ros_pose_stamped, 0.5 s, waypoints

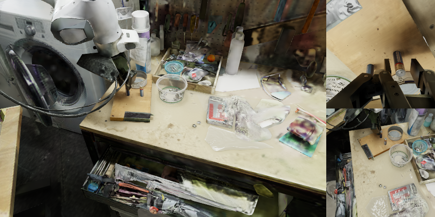R 603 -17 75, 17 11 -98, -59 81 -1, 32. Camera 505 -723 617, 24 69 -68, 95 -32 1
pose: {position: {x: 0.6027, y: -0.0173, z: 0.0748}, orientation: {x: -0.306, y: 0.946, z: 0.027, w: 0.098}}
gripper: {position: 0.0321}

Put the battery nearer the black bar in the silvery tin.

pose: {position: {x: 0.6089, y: -0.0116, z: 0.0686}, orientation: {x: -0.308, y: 0.946, z: 0.029, w: 0.098}}
gripper: {position: 0.0323}
